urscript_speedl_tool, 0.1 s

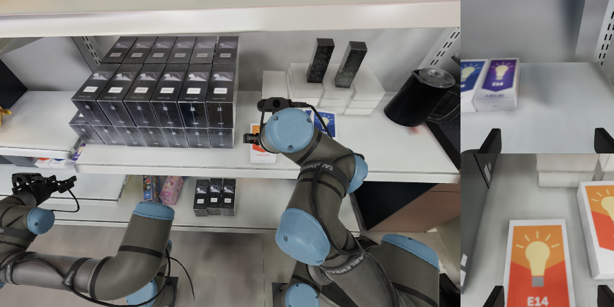R 99 513 439, 3 79 62, 100 0 -6, 87. L -727 763 472, 5 53 85, 100 -1 -6, 88. Camera 1187, -3 80 61, 100 3 0

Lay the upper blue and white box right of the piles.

speedl(in_tool([0.075, 0.238, -0.058, -0.17, 0.00, 0.19]), a=5) # right
rq_move(0) # right
speedl(in_tool([0.000, 0.000, 0.000, 0.00, 0.00, 0.00]), a=5) # left
rq_move(0) # left
